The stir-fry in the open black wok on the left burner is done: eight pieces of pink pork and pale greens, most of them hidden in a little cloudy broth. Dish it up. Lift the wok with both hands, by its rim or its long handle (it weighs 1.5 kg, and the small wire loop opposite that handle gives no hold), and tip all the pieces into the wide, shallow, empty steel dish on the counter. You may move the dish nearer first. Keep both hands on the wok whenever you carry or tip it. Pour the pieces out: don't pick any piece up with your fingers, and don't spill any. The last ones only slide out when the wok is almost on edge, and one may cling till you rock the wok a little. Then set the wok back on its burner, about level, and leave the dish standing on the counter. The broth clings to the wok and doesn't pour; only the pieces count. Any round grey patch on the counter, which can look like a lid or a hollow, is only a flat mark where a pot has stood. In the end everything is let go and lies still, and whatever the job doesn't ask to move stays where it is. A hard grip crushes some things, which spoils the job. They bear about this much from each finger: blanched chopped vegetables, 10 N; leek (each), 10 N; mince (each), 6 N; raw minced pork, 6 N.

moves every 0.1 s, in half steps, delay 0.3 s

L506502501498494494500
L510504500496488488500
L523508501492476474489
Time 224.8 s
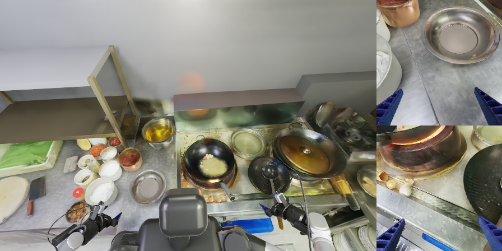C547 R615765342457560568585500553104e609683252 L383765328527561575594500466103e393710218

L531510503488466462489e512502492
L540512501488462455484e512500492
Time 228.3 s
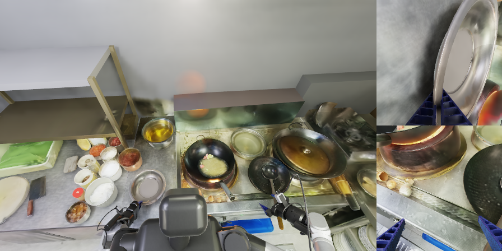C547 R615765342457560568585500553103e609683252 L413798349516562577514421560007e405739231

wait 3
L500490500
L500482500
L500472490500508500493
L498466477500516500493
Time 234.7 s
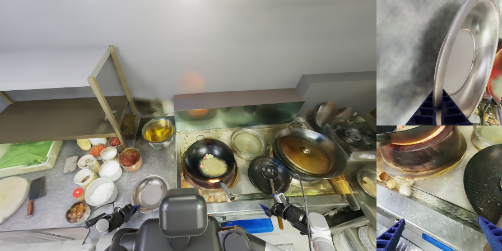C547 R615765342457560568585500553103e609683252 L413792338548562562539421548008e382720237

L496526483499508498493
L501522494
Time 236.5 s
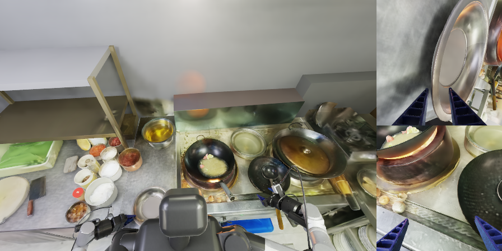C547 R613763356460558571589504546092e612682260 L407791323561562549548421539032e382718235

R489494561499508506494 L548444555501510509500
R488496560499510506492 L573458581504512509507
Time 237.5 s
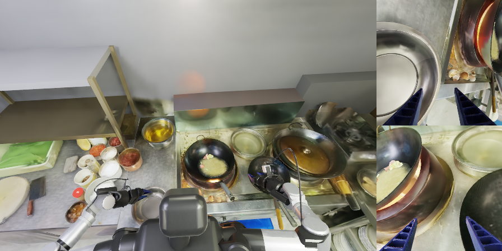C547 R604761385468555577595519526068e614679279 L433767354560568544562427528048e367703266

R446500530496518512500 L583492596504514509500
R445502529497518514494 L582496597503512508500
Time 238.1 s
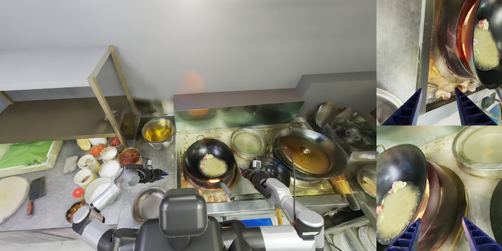C547 R589761395477553582594533505058e613680286 L459764383558572538573434515049e381715304

R465500517498510508500 L572500589502510510500
R478500510499506506500 L550500565500504507500
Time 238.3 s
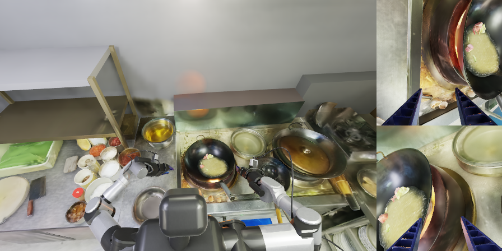C547 R584761398481553583593537498055e613681289 L468764392557574537576436511049e390717315

R485500506 L531500542501502504500e558494531
R494502502 L506504520
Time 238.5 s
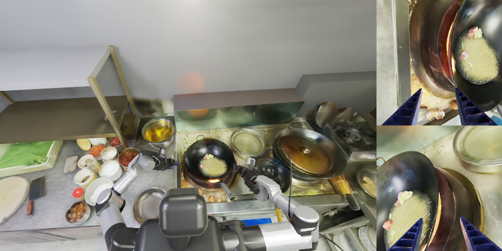C547 R581761400483553583591540493054e613683291 L476764402556575536578438507049e400716324

L505500507
L497500502
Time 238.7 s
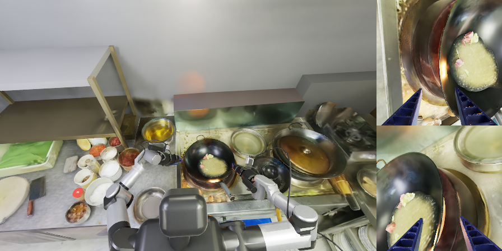C547 R579761401483553583590542492054e613684292 L481764407555576535580440505049e408714329

hold
hold
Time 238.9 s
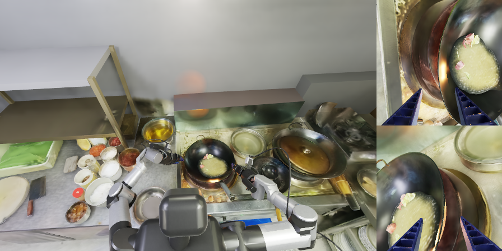C547 R578761401483553583590542491054e613684292 L482764409554576535580441505049e411714330

R498506508500500500495 L506510505
R498512518500502500495 L513518508
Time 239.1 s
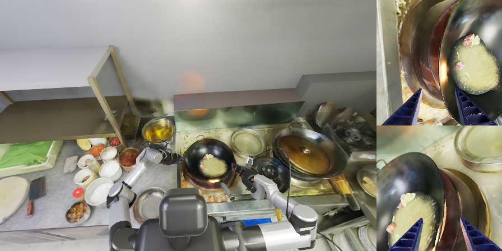C547 R578761401483553583590542491054e613685292 L482764409554576535580441505049e411714330

R499522537502502499492 L526534516502500499495
R498528550502500499494 L533546523503500498495
R499530552502500499490 L536552521501498497491
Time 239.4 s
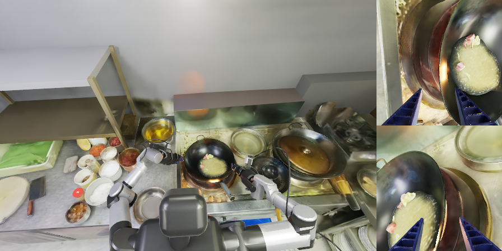C547 R578762402483553583590542491051e612686293 L482765410554576535580441505049e412715331

R499528552503500498492 L532548522502498499493
R498524543502502499485 L527540518500498500486
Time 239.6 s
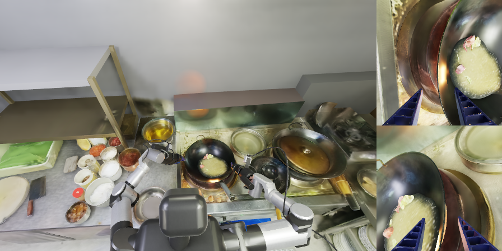C547 R577765406484553583590542491046e612690296 L486769412555575535580440504046e416716331

R500518534500502500489 L520534515500498500488
R502510523500500500489 L514522513500500500489
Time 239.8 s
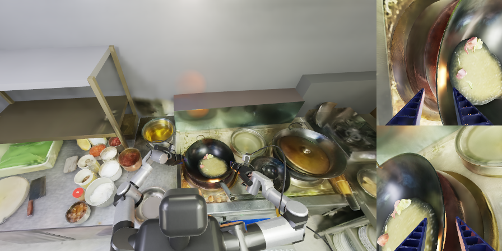C547 R577768411484552584591541492040e610695300 L490774414556575536579439504041e421717332

R500506514500500500494 L507514507500500500494
R500504507500500500474 L503504505500498500474
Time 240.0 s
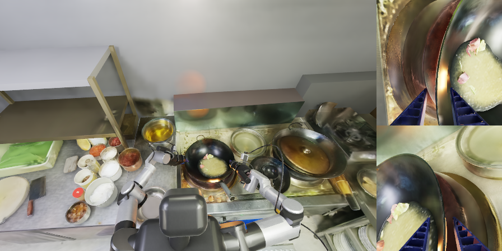C547 R576771415484552584591541492031e609698303 L492778415556575536579439503031e426718333

R501502502500500500476 L501502502500498500476
R503500501500500500490 L501500502500500500490
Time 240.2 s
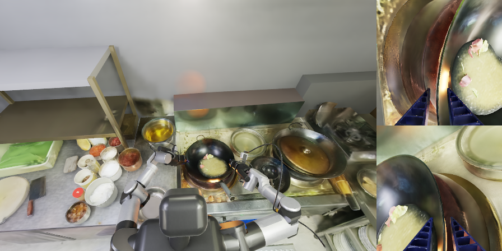C547 R576772417484552584591541492024e608699305 L494780416556575536579439503025e429718333

R503500501502500499494 L501500502500500500495
R503500501502500499494 L498500501500500500495
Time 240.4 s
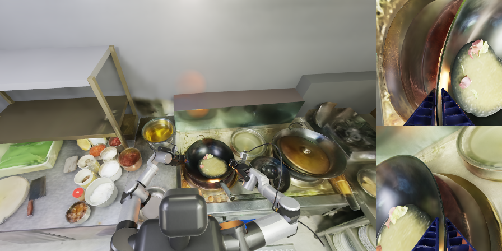C547 R576772418484552584591541492008e608699305 L494780417556575536579439504008e430718333

R504500499500500500494 L500500500500500500495
R504500499
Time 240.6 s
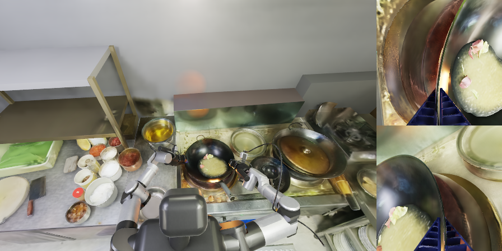C547 R576772418484552584591541492006e608699305 L494780417555575536579439504005e430717333

hold
hold
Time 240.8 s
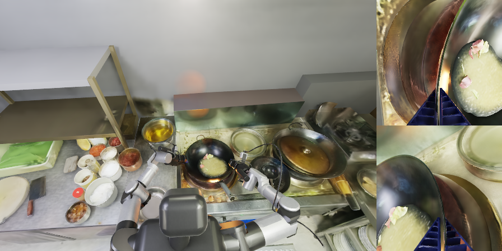C547 R576772418484552584591541492006e608699305 L494780417555575536579439504005e430717333

hold
R503492501 L500492500
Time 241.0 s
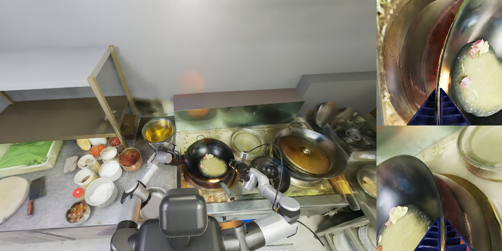C547 R576772418484552584591542492006e608699305 L494780417555575536579439504005e430717333

R503484501 L500484500
R503462501 L501462502
R502440503 L501440504
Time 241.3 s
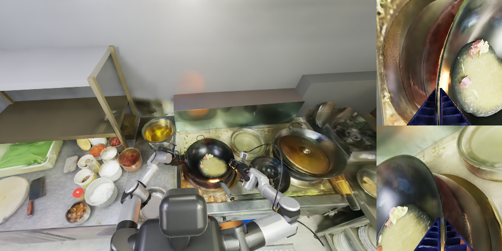C547 R576772418484552584591542492006e608699305 L494780417555575536579439504005e430717333

R501416509 L500418510
R501410509 L500412510
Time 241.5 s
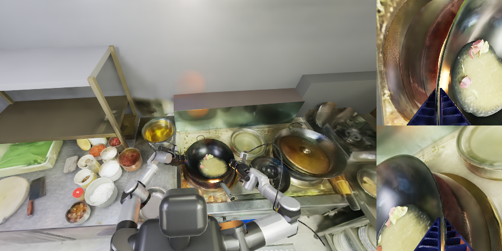C547 R576771417484553583590542491006e608697305 L494780416555576535580440505005e429717334

R488416508506498498495 L487418502506496498496
R475424510507494500495 L473424497508494497496
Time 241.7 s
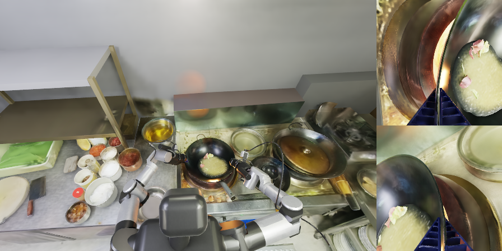C547 R576766417484553583590542491006e609693305 L494774415555576535580440505005e427715334

R441448509510488500495 L442450477512490499496
R420464511514484500495 L421466463514484500496
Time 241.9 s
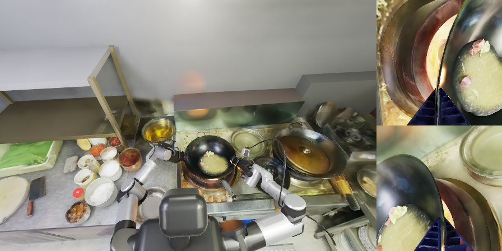C547 R576758417484553583591541491005e609687304 L494766415555576535580440505005e424713335

R394482508515478504495 L400486447516480501496
R385488509517476503495 L394492442518478502497
